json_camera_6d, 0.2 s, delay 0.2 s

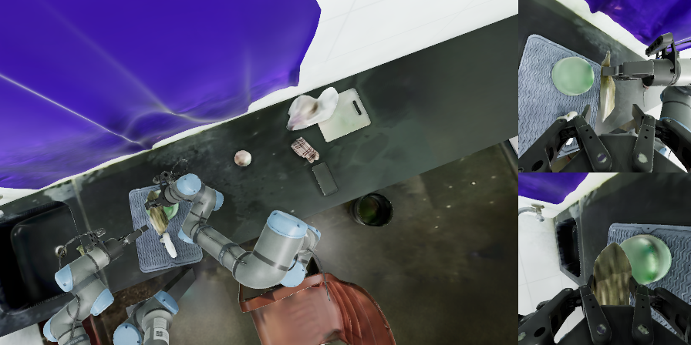R -449 143 1262, -66 33 67, 65 -18 73, 59. L -470 229 1185, 54 -41 73, 66 -33 -67, 74. Camera 1444, 0 -11 -99
{"right": {"position": [-0.449, 0.143, 1.262], "rotation": [-0.363, -0.927, 0.097, 0.655, -0.180, 0.734], "gripper": 0.059}, "left": {"position": [-0.470, 0.229, 1.185], "rotation": [-0.517, -0.851, -0.095, 0.664, -0.329, -0.672], "gripper": 0.074}}

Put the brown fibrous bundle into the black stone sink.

{"right": {"position": [-0.449, 0.143, 1.262], "rotation": [-0.362, -0.927, 0.097, 0.655, -0.179, 0.734], "gripper": 0.018}, "left": {"position": [-0.442, 0.207, 1.228], "rotation": [-0.517, -0.851, -0.093, 0.663, -0.329, -0.672], "gripper": 0.074}}
